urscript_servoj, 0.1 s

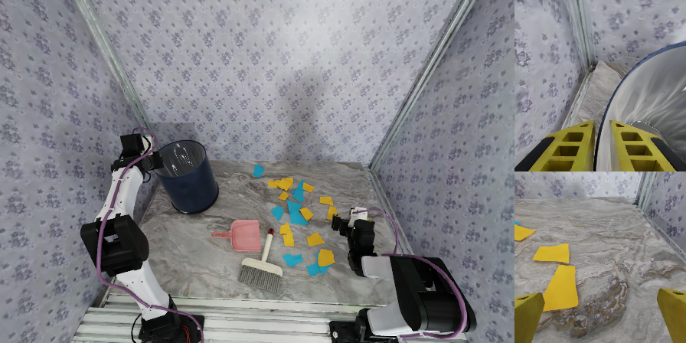R joints 0 89 20 46 12 0, 375 -345 76, 90 -22 -39, -20 -98 7, 93. L joints 16 110 105 -33 1 0, 524 471 252, 75 23 -62, 29 -96 0, 9. Camera -65 9 831, 68 4 -73, 4 -100 -2
servoj([-0.0078, 1.5451, 0.3430, 0.7982, 0.2057, 0.0058]) # right
rq_move(0) # right
servoj([0.2868, 1.9203, 1.8356, -0.5792, 0.0177, 0.0041]) # left
rq_move(230) # left

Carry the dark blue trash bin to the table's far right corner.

servoj([0.2862, 1.9260, 1.9496, -0.6968, 0.0149, -0.0074]) # left
rq_move(255) # left
